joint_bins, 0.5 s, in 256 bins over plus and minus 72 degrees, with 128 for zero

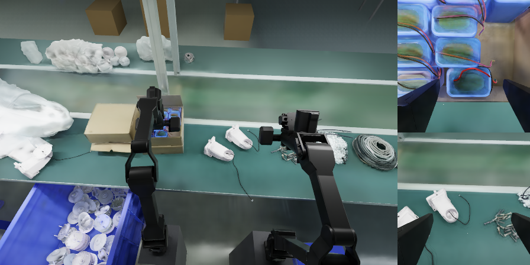R joints 1 69 74 -43 -1 -1, 352 -212 302, 79 2 -61, 4 -100 1, 86. L joints 7 110 102 -65 1 1, 428 269 167, 30 3 -95, 10 -100 1, 70. Camera -123 65 876, 61 3 -79, 6 -100 1

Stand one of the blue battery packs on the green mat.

128 128 128 128 128 128 255 127 127 121 134 128 127 206
